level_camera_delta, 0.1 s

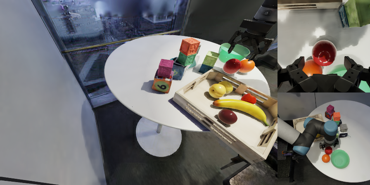R 499 278 509, 0 100 0, -57 0 83, 85. Camera 378, 0 73 68, 100 1 0

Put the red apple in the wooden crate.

R502499502500500500501
